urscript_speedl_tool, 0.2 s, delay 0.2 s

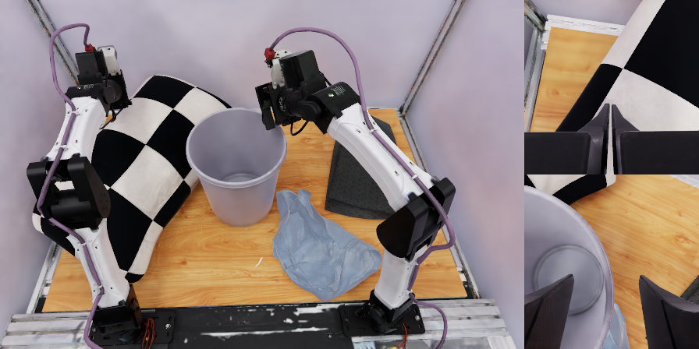R 37 568 579, -37 59 71, 89 0 46, 61. L -405 646 716, -15 56 82, 98 0 18, 0. Camera 868, 0 82 57, 100 -1 0

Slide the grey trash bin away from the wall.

speedl(in_tool([0.000, 0.000, 0.000, 0.00, 0.00, 0.00]), a=5) # right
rq_move(81) # right
speedl(in_tool([0.023, 0.009, 0.068, -0.08, 0.00, 0.04]), a=5) # left
rq_move(255) # left
